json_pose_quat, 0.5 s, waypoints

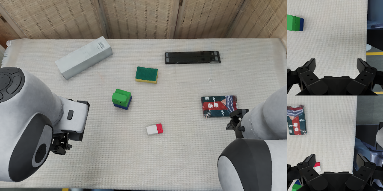R 326 -245 301, -2 -1 -100, -100 -1 2, 85. L 372 213 263, 1 2 -100, -99 10 -1, 85. Camera 234 -12 857, 39 2 -92, 1 -100 -2
{"right": {"position": [0.326, -0.245, 0.301], "rotation": [0.010, 0.712, -0.703, -0.004], "gripper": 0.085}, "left": {"position": [0.372, 0.213, 0.263], "rotation": [0.011, -0.670, 0.742, 0.002], "gripper": 0.085}}

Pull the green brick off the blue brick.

{"left": {"position": [0.540, 0.114, 0.142], "rotation": [-0.003, -0.601, 0.800, 0.001]}}
